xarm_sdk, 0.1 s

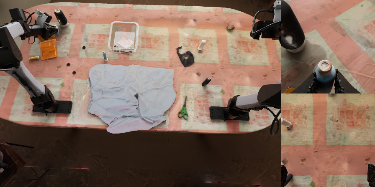R 275 -514 306, 47 -1 -88, -1 -100 1, 94. L 430 504 95, 59 -51 -62, -63 -78 4, 21. Camera -266 -6 962, 35 1 -94, 4 -100 0
right.set_servo_cartesian([275.4, -513.5, 305.7, 179.5, -28.1, -0.4])
right.set_gripper_position(850)
left.set_servo_cartesian([430.4, 503.5, 94.8, 176.0, -51.2, -35.7])
left.set_gripper_position(186)

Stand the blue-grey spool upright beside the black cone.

right.set_servo_cartesian([275.2, -513.5, 305.7, 179.5, -28.1, -0.3])
left.set_servo_cartesian([451.6, 523.9, 114.5, 176.8, -65.4, -30.1])
left.set_gripper_position(150)
